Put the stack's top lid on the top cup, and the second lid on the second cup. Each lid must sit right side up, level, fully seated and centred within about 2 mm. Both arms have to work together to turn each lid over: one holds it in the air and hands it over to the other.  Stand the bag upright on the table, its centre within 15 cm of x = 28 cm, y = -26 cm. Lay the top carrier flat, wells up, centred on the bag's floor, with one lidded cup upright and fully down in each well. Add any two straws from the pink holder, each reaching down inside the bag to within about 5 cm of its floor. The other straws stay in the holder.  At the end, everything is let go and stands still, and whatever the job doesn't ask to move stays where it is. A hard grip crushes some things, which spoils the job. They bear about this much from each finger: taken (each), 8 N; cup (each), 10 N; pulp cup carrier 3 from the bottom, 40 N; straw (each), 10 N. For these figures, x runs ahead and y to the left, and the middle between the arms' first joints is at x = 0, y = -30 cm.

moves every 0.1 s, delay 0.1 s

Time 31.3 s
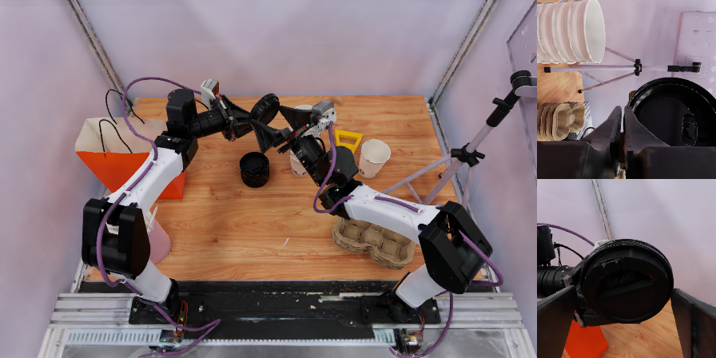C559 R501648381444458572570523568085 L497661388588512545514401498002

R500501500500500499490
R499501500500500499492
hold
hold
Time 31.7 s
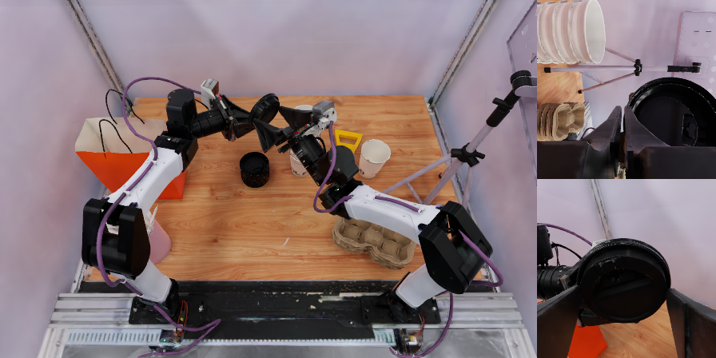C559 R501648382445459572570523567077 L497661388588512545514401498002

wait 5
L501500499500500500518
L500500499500500500518
L500500499500500500514
hold
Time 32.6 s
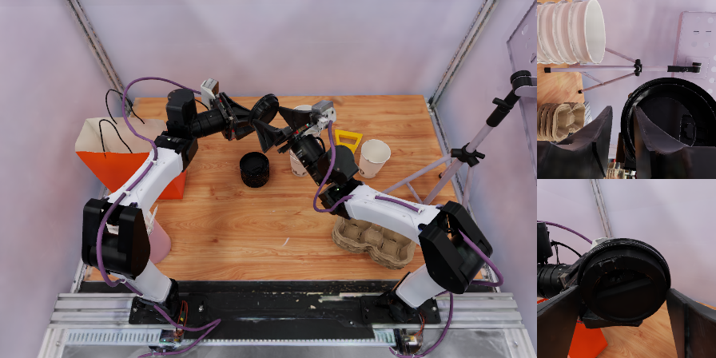C559 R501649382444459572570523567077 L497661388588512545514401498019

R501498500
R501498500
R501498499
R501498500 L497500503
R501498500 L493499507
R501498500 L488499513
R501498499 L486498516
L484497517
R501498500 L487498512
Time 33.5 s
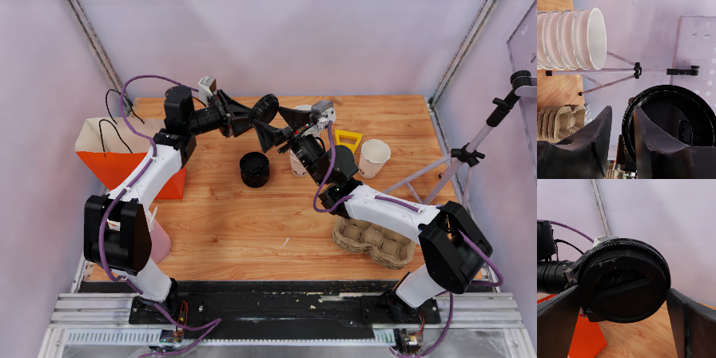C559 R501649382444460572570522567077 L494661392588511547514401498020

L490498508
L493499505
L493499505
L492500505
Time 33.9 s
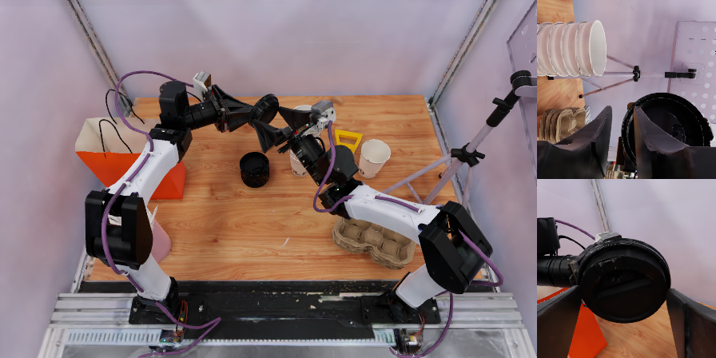C559 R501649382444460572570522567077 L491660395588511546513401498020

L492500506
L491500507
L494500505
L496501502
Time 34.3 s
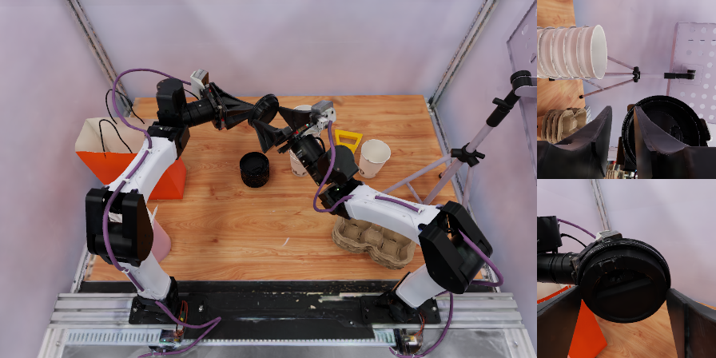C559 R501649382444459572570522567077 L490660397588511546513401498020

L497501500
L497500500
L497501500
L497501500
L498501501
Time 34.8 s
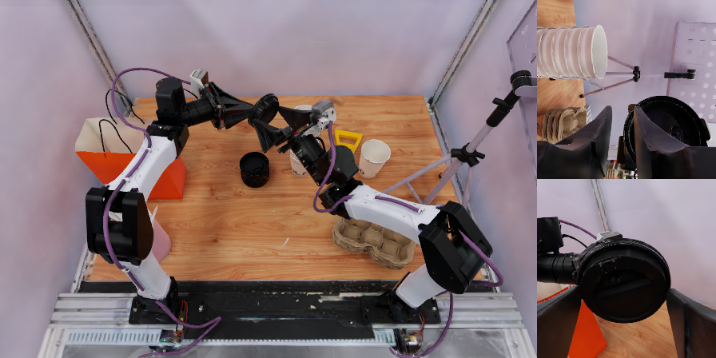C559 R501648382444459572570522567077 L489660396588511546513401498020

hold
hold
hold
hold
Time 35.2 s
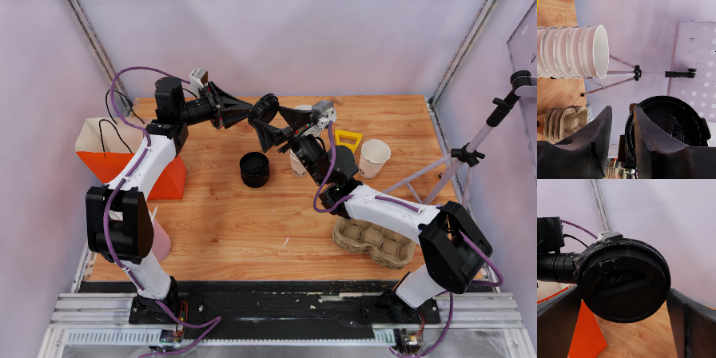C559 R501648382444459572570522567077 L489660397589511545514401498020

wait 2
R504503499498501499500 L501502500502499501500
R509506499496501497500 L502504499504498502500
R521513499489502494500 L505511498509496506500
R531520497483503490500 L508518497513493510500
R541528496478504486500 L509525495517491513500
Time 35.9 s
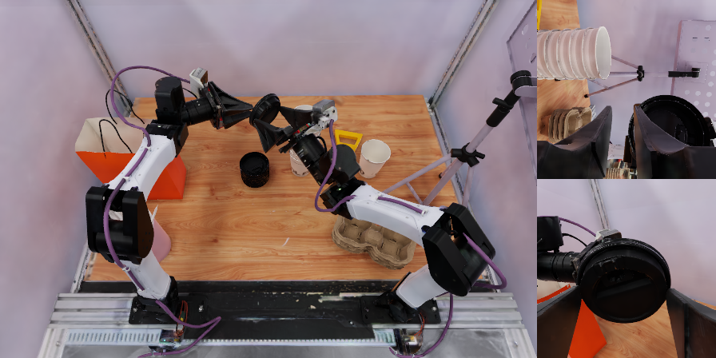C559 R505647382444463574572523565077 L489663397587513547518402494020

R543540496474503484500 L510525492520490515500
R540555497469502481500 L508520492524490516500
R538565498466502480500 L505517493525489517500
R537566497465502480500 L502518495525489518500
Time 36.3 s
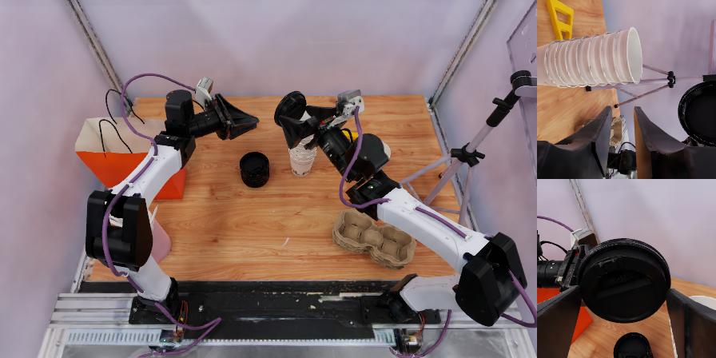C559 R518648381446479581578524558077 L492671395583518553531406483020

R538557494466502481500 L500519495524488518500
R540547492468502483500 L498520495524489519500
R541543491469502484500 L496520494523489519500
R541544492470502484500 L494519494523489520500
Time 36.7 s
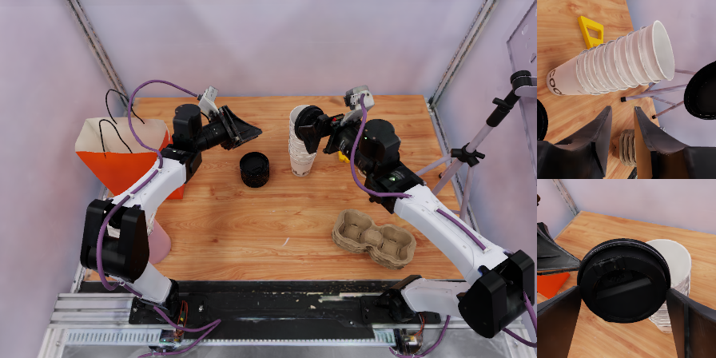C559 R530660383449511585585525547077 L493679392576521562548418469020

R541545492470502484500 L492518493523489520500
R540546495469502483500 L490517493523489520500
R540550498468501482500 L488517493522490521500
R540551499468501482500 L486516493521490521500
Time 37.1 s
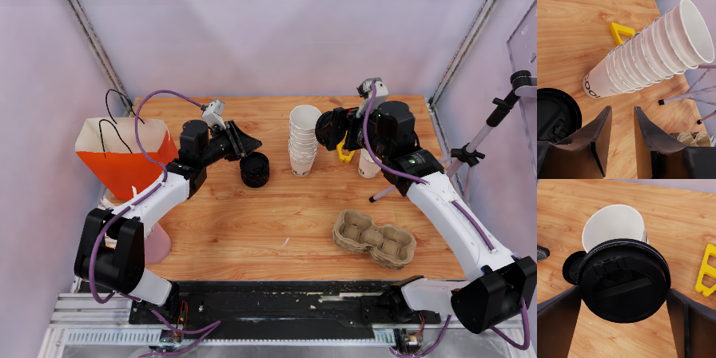C559 R544667386458539582591522536077 L491688389566524571567438459020

R541550498468501483500 L484515492521490521500
R528539493476500488500 L487508494516492515500
R528535493476500488500 L485508494516492516500
R530534495476500488500 L484508494516491517500
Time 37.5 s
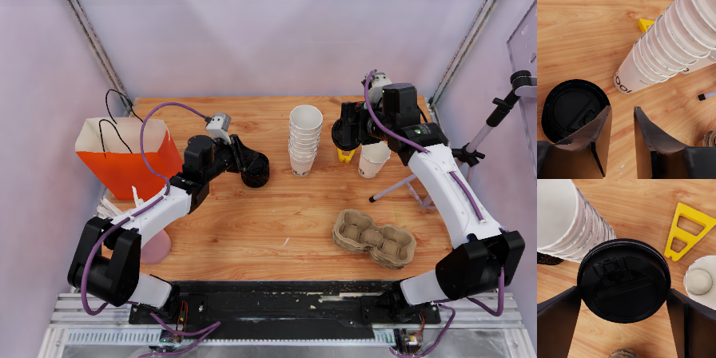C559 R555677388468561572595517528077 L489693387559526577578457455020

R524526497480500490500 L487508493513493513500
R530531498478502489500 L485510490513493515500
R532534495475502487500 L482509491514492516500
R528525495480502489500 L485507491512493513500
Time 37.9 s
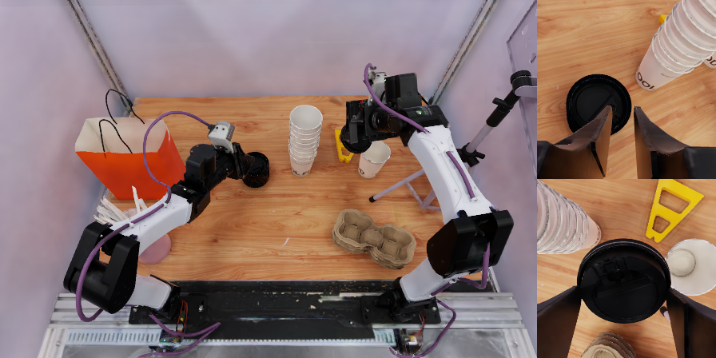C559 R561682392474574562596513525077 L485697384551527581585474455020

R534529497478503488500 L484506490512493514500
R536531493476504487500 L483505492513493514500
R530524494480503489500 L484505491511493512500
R529527492480503489500 L487503493509494509500
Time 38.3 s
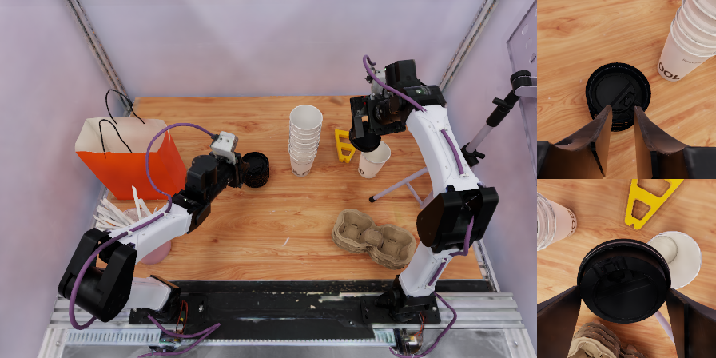C559 R570687398483584552598507520077 L482701381545527585589490456020

R526527487481502490500 L490499496507495506500
R524522491483502491500 L491499496506496504500
R523521491484502492500 L493500494505496503500
R520520489485502493500 L494500494505497502500
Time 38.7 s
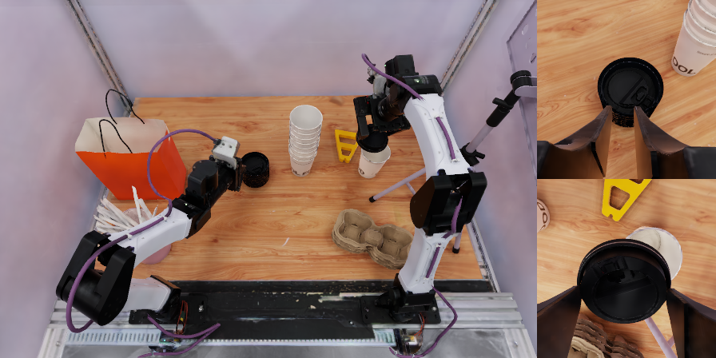C559 R575691399489589544598503518077 L480701381542527587590497457020

R515518488487501494500 L495500494504497501500
R512516488490501495500 L496499495504497500500
R509516489492501496500 L496498495503497499500
R509516491493501497500 L497498495503498499500
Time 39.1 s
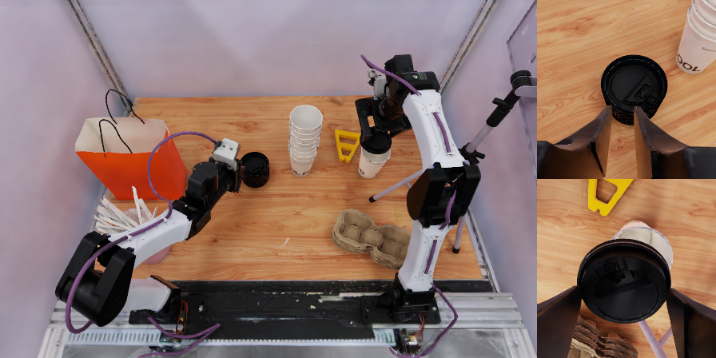C559 R577695400493592539598500518077 L480702381541526587591500458020

R509518492492501497500 L497498495503498499500
R509519492492501497500 L498498496502498499500
R508519492492501497500 L499498498
R507516491493501498500
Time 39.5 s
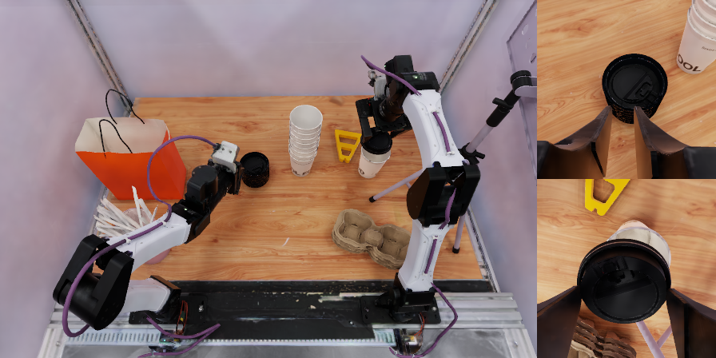C559 R578696400493592538598500518077 L479701380540525588591500459020

R506513491494501498500
R506513491494501498500
R506512491494501498500
R504509493496501498500
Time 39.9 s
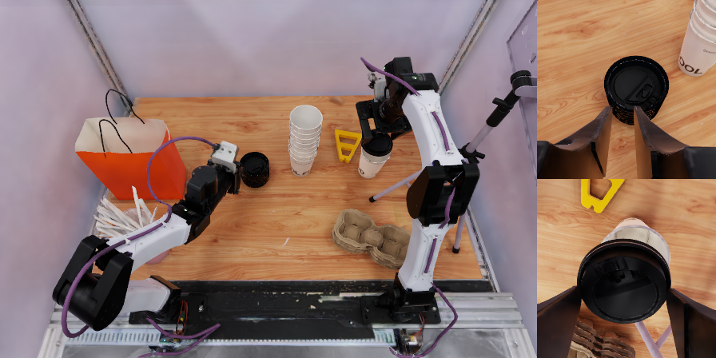C559 R579697399494593536598500517077 L479701380539524589592501460020

R502506495497501499500
R501504496
R500500498
R499500498
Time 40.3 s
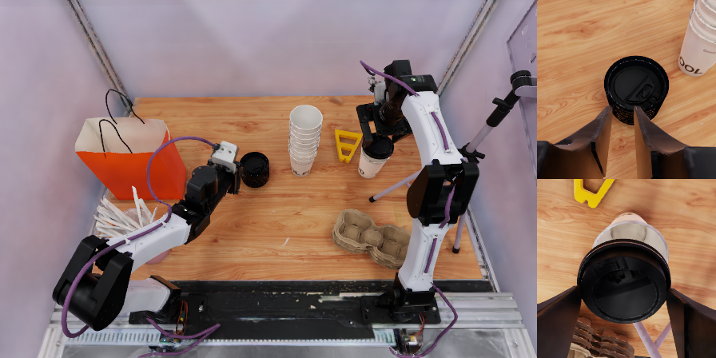C559 R580699398496594533599499517077 L479701380539524589592501460020

R499500498
R499500498
R499500498
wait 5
R501502503
R502505506
R503510509500499501500
R505515512
R504516512
R502514511
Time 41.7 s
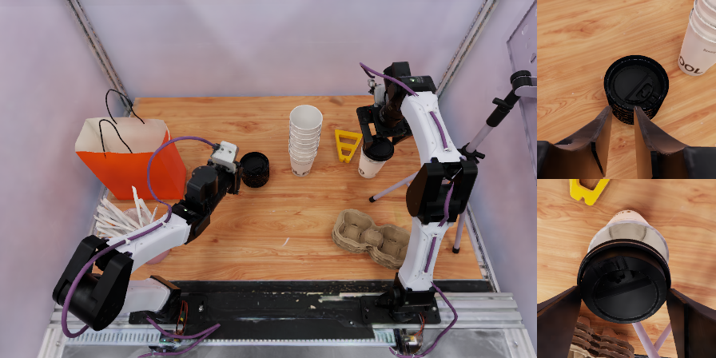C559 R581703398496595530599499516077 L479701380539524589592500460020

R500511510503499501500
R499509510504498501500
R499506510504498501500
R499505510504498501500
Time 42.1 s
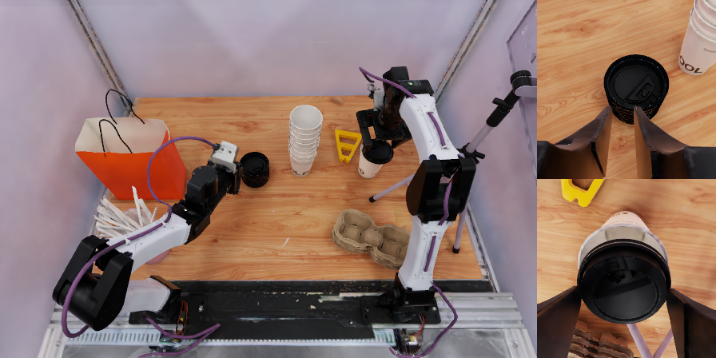C559 R581707398496596529599499516077 L479701380539524589592500460020

R499504510505498501500
R499506510505498501500
R499506509504498501500
R499506511505498501500
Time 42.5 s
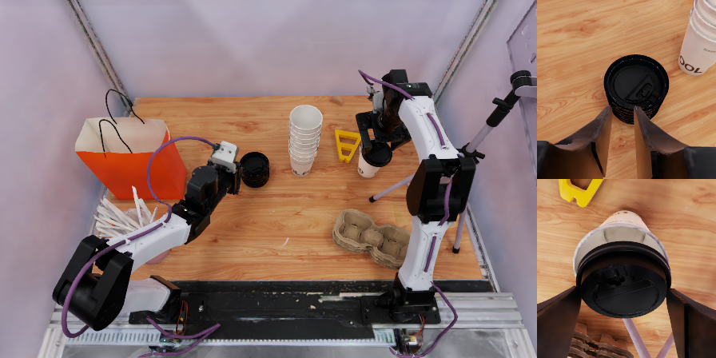C559 R582708398496596529599499516077 L479701380539524589592500460020

R498508512505498501500
R498508512505498501500
R498508512504498501500
R498507513504498501500
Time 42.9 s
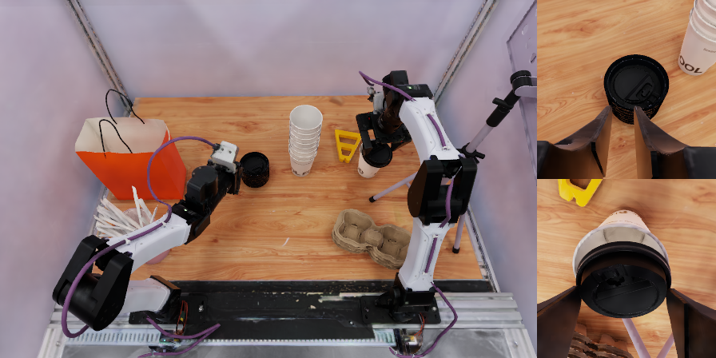C559 R582708398496596529599499516077 L479701380539524589592500460020

R498507513504498501500
R498507513504498501500
R498507513504498501500
R498507512504499501500
R499507512503499501500
R499507512503499501500
R499507512503499501500
R499507512503499501500
R499507512503499501500
R499507512503499501500
R498502511503499501500
R498496509503499501500
R497486506503499501500
R496476503503499501500
R495471501503499501500
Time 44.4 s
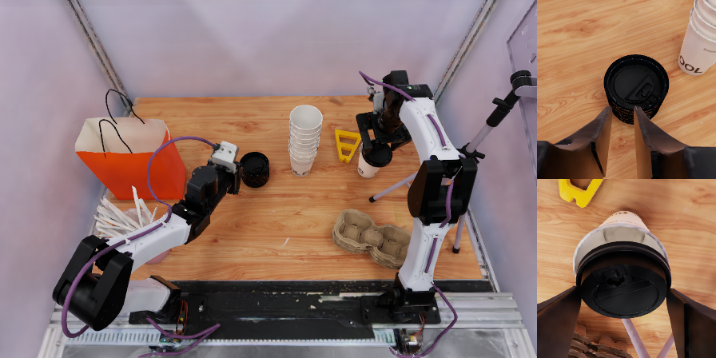C559 R582708398496595530599499516077 L479701380539524589592500460020

R495469498
R496477496
R497484496
R497488497
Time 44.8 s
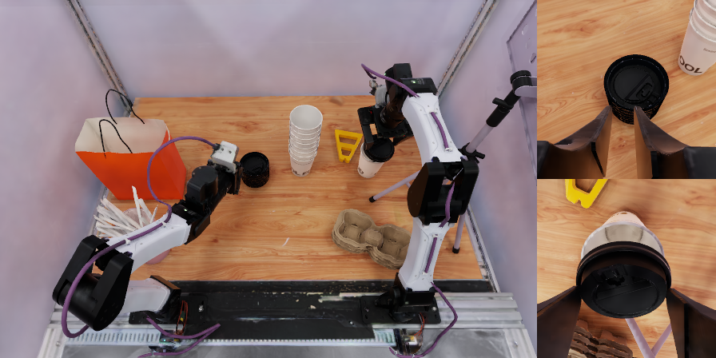C559 R582703398496595531599499516077 L479701380539524589592500460020

R497489499
R497489500
R497488501
R497489501
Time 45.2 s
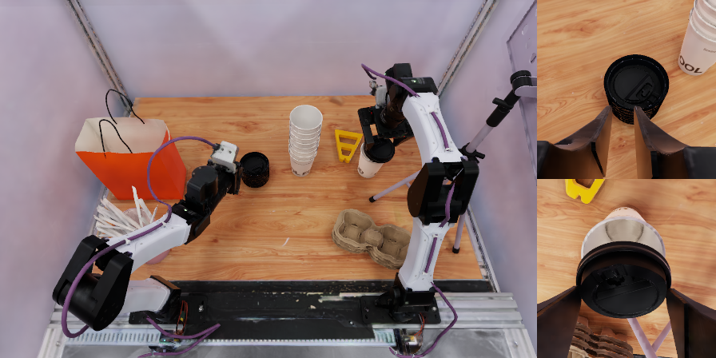C559 R582702398496595531599499516077 L479701380539524589592500460020

R497492501
R497497500
R497499499
R498499500
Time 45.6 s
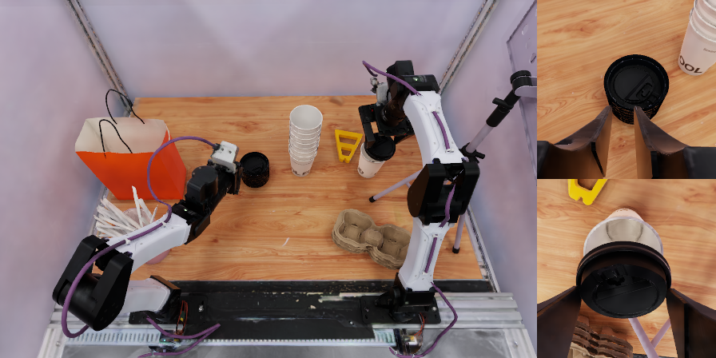C559 R582700398496595532599499516077 L479701380539524589592500460020

R498499500
R498499500
hold
hold
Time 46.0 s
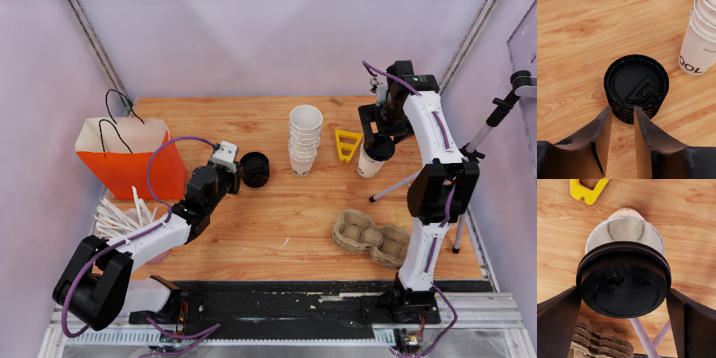C559 R581700398495595532599500516077 L479701380539524589592500460020

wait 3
R500503505
R500507510
R500512512
R499517514
R500521513
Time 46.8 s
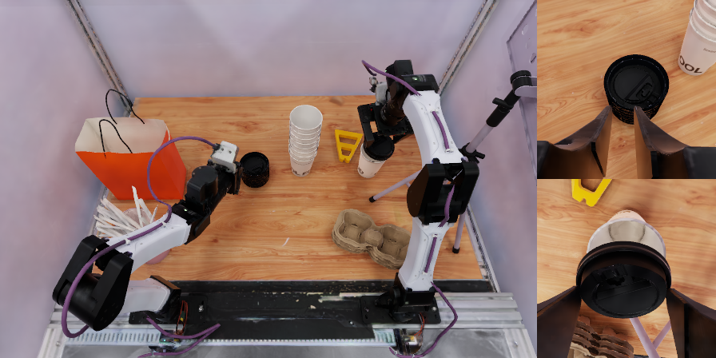C559 R581700399495594532599500517077 L479701380539524589592500460020

R500521511
R500522508
R500523505
R500523504
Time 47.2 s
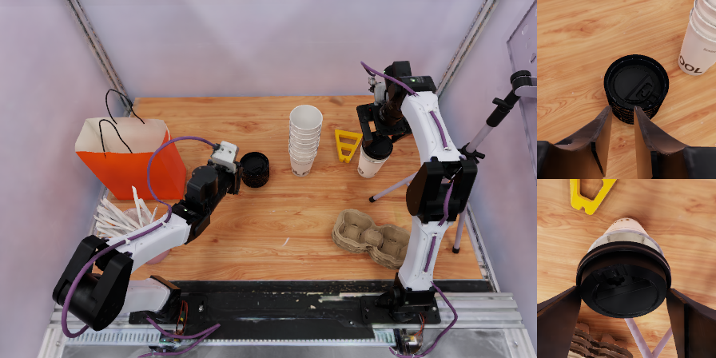C559 R581703400495594533599499517077 L479701380539524589592500460020

R500522505
R500519505
R500519504
R500519504
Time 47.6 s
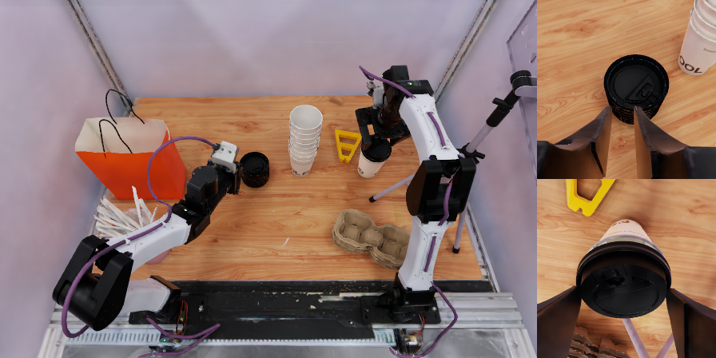C559 R581706401495594533599499517077 L479701380539524589592500460020

R500517503
R500512504
R500509504
R500510502
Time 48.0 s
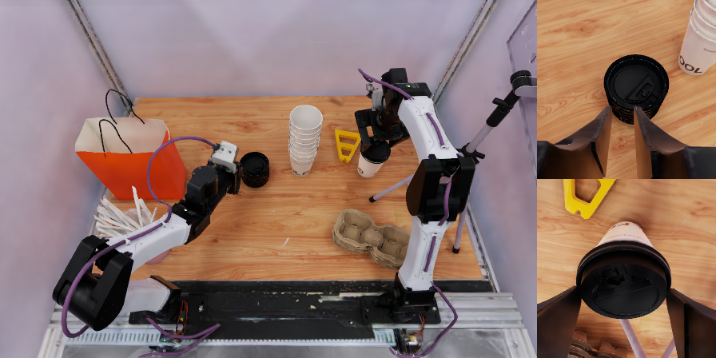C559 R581708401495594533599499517077 L479701380539524589592500460020

R500510502
R500510502
R500509502
R500508501
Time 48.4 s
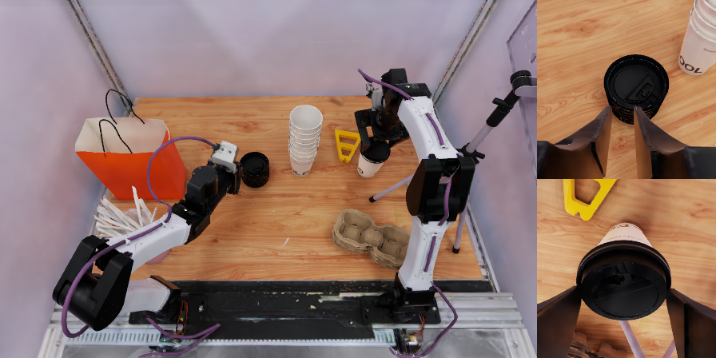C559 R581709401495594533599499517077 L479701380539524589592500460020

R500507501
R500504501
R500504498
R500504498
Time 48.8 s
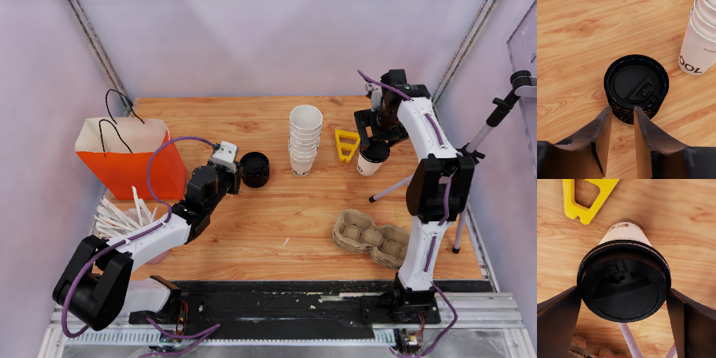C559 R581709402495594534599499517077 L479701380539524589592500460020

R500504498
R500504498
R501504497
R501503497
R501503497
R501503497
R501503497
R501503496498500500509
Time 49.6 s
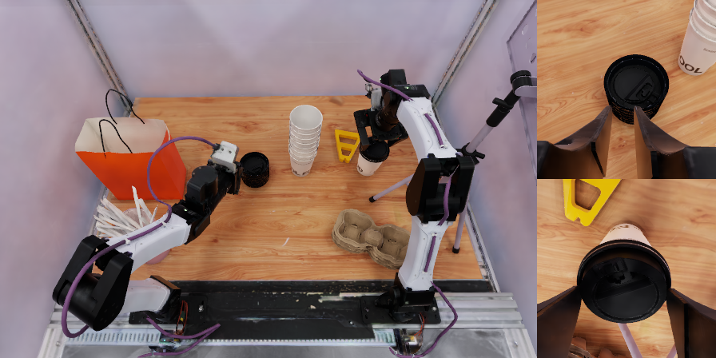C559 R580709402495594534599499517077 L479701380539524589592500460020

R501503496498500500509
R501503496498500500507
R500501497
R501501497
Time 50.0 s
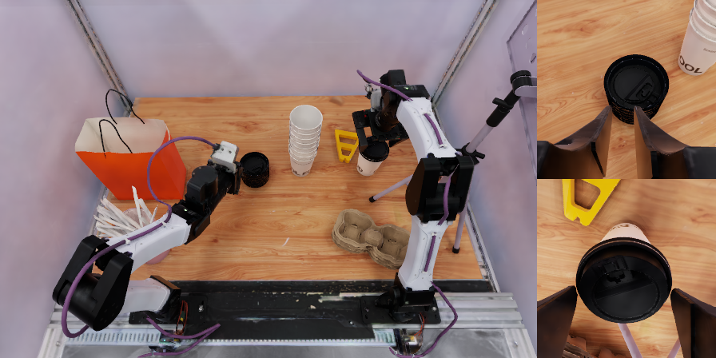C559 R580710402495594534599499517085 L479701380539524589592500460020

R501500497
R500500497
R500500498
R500493499
R500485499
R498470497
R496456498502499500500
R495447501506499500500
R485442499511497502500
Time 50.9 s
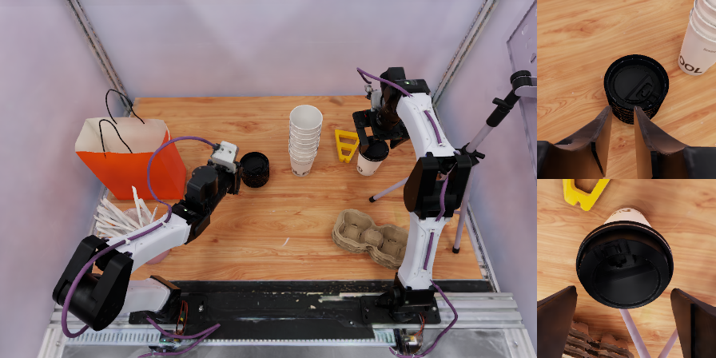C559 R580705400495596527599500517085 L479701380539524589592500460020

R475445495514495503500
R467446491515494504500
R473447495517495504500
R473442494519496505500 L500501505
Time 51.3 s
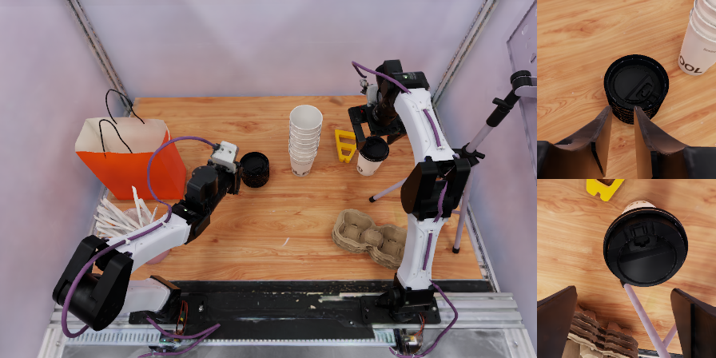C559 R575699397493596528598501521085 L479701380539524589592500460020

R473443493520496505500 L501502510
R467443492521495506500 L501503515
R471450497520495506500 L503502514
R469447501522495507500 L503499521
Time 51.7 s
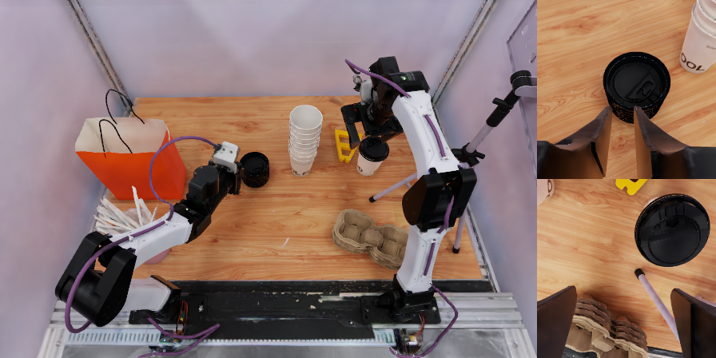C559 R567691391489594533597502526085 L479704380538526589592501460020

R469446504523495507500 L504496527503501498500
R463444503524494508500 L505497533503502498500
R469449504522495507500 L504497526503502499500
R467448505524495508500 L505495526503503499500
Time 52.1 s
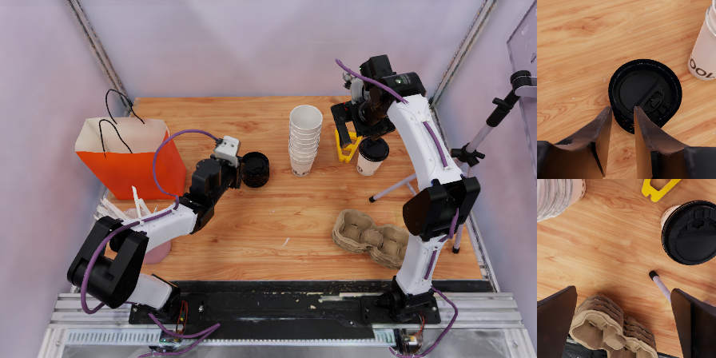C559 R557684388483590540594503533085 L479706388537527589592500461020

R465449508525495509500 L506494527504503499500
R457447508526494510500 L506496533504502499500
R464450510524495509500 L504498526503502500500
R464449513525495510460 L503502520503502500500
